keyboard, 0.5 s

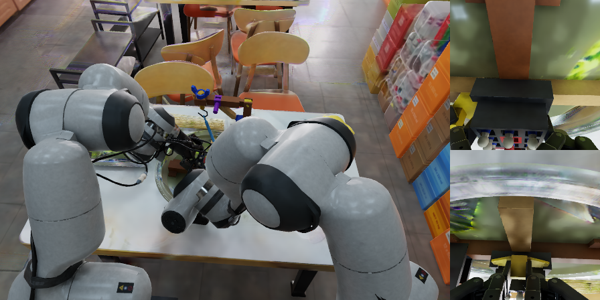R -82 922 603, 14 63 77, -99 3 16, 21. L -80 920 685, 62 78 -9, 16 -2 99, 79. Camera 952, 0 78 63, 100 0 0

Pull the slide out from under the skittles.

R> a3 f1 s19 x21 L> x40
